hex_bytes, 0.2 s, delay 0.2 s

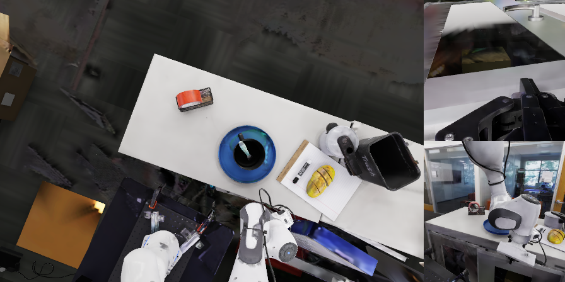R 207 1076 -248, -10 97 21, -93 -17 33, 0. Camera 1003, 0 100 4, 100 0 0

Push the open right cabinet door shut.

7D17FF80C8027EE7FEFF1
